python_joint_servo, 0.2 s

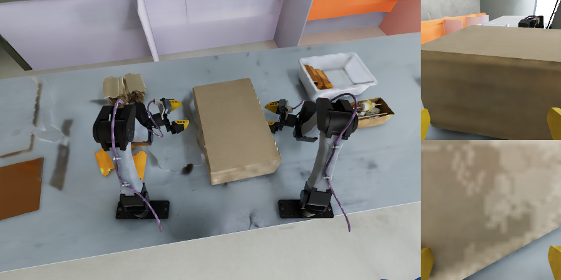R joints -7 131 49 67 -79 -12, 409 -199 62, 32 95 -5, 95 -32 -3, 92. L joints 2 117 39 74 72 3, 381 168 121, 35 -94 -2, -94 -35 1, 93. Camera -189 40 879, 50 1 -87, 0 -100 -1
right.servo_j([-0.131, 2.280, 0.859, 1.167, -1.372, -0.217])
right.gripper.move(0.092)
left.servo_j([0.040, 2.042, 0.680, 1.288, 1.250, 0.058])
left.gripper.move(0.093)

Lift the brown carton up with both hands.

right.servo_j([-0.132, 2.291, 0.856, 1.203, -1.389, -0.200])
right.gripper.move(0.093)
left.servo_j([0.013, 2.017, 0.642, 1.305, 1.220, 0.055])
